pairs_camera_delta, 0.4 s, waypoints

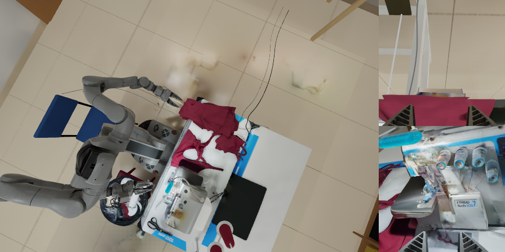R -282 432 996, 86 8 50, -19 96 18, 33. L -89 -198 1207, 75 38 54, 41 -91 6, 59. Camera 1206, 0 -7 -100

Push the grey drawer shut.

done
